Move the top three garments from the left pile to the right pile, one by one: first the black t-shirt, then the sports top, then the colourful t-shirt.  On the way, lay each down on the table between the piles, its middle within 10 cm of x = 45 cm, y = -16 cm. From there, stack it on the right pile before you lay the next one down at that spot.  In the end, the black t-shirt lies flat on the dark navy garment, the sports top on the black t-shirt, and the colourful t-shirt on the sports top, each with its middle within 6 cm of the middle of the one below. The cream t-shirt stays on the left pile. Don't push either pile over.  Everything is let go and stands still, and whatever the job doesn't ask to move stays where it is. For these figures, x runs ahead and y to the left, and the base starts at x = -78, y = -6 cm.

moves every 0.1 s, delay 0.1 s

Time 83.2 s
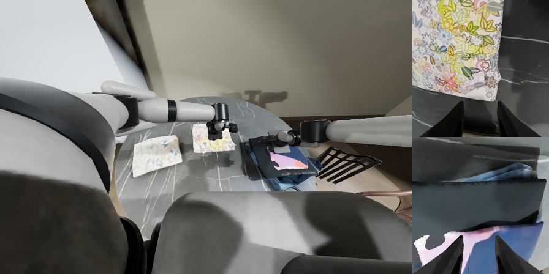C546 R577616342500595533496467594029e612517267 L510616362499594534507534406029e451534304

R440502521497499501500 L430496491497494501500
R440501523497499500500 L431498490497495500500
R443502522 L431496493498494500500
R441502522497499501500 L430496494498494501500
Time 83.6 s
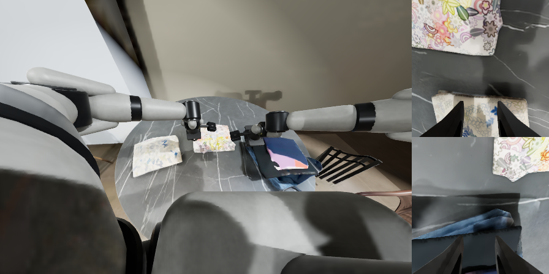C546 R554616351499595530494470595029e604524284 L484615359497595530514530406029e436526293

R444502520497499501500 L436496493498495501500
R449502520 L439496493499495501500
R456501516498500500500 L449495495499496501500
R463500513 L454496496499496501500
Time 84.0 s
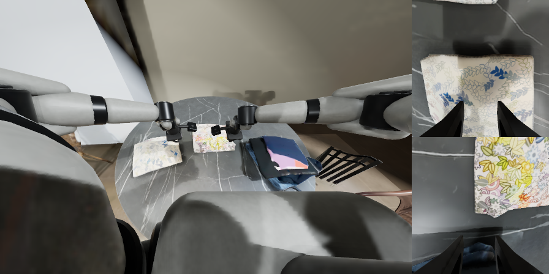C546 R534617360498596527493473596029e591531298 L461615357495596526520527406029e427520283

R473499510 L467496497
R481500507499501500500 L475497497
R492500504 L486497498
R498499503 L492497499
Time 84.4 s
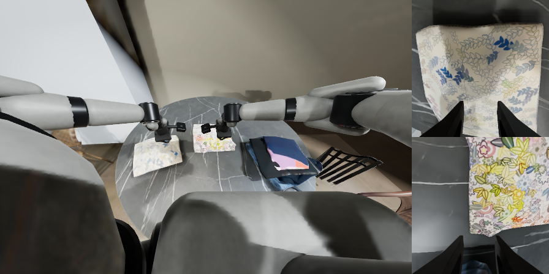C546 R523618362497597525493475597029e583533303 L450615356495597525522526406029e424518278

R501498502 L496497500
R502498502 L497497500
R502498502 L497497500
R502498502 L497497500
R501499502 L497498500
L498498500
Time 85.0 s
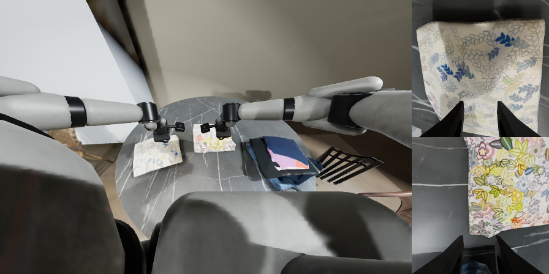C546 R523618363498597525494475597029e583534303 L449615356494596526522526406029e424518277

hold
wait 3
R500507501
R499515502501500500500
R497526501503500501500
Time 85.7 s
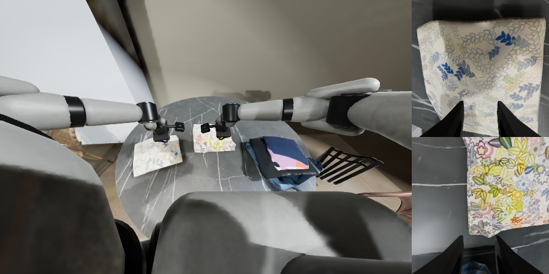C546 R523619364498597525495475597029e582535303 L449615356494596526522526406029e424518277

R494531501504499501500
R492540500504499501506
R491545501505499501506
R491546500504499501505
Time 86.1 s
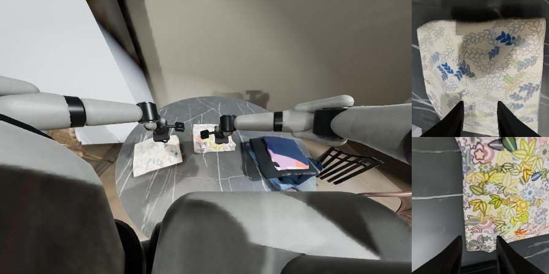C546 R522632366498595531496469595032e580545304 L449615356494596526522526406029e424518277

R493543500503498500500
R494533504
R495526505
R495517504
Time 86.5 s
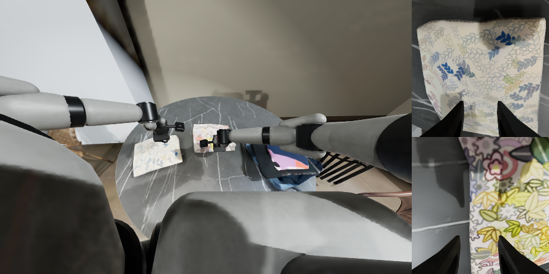C546 R521648367499594534495466594035e575556304 L449615356494596526522526406029e424518277

R496511503
R496506506
R497505509
R497504508501500501488
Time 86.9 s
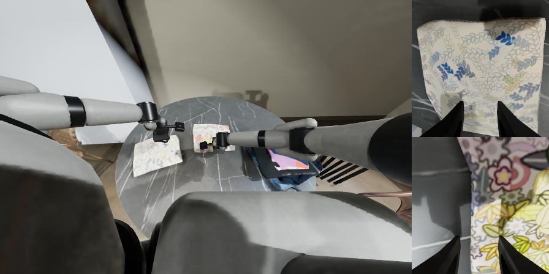C546 R521653368498594534494466594035e572559304 L449615356494596526522526406029e424518277

R497504506500500501488
R497503502500499501486
R498505498499499501493
R499505497499499501480
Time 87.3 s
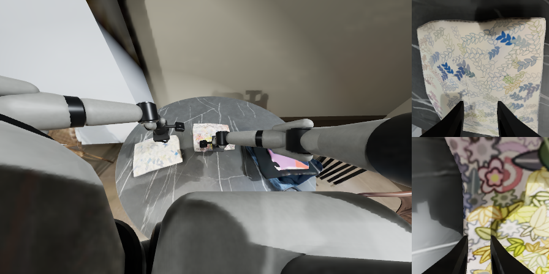C546 R520654372498593536495464593019e570560304 L449615356494596526522527406029e424518277

R499505496499500500482
R501506495498500500491
R501506495498500500491
R502502495499500500491
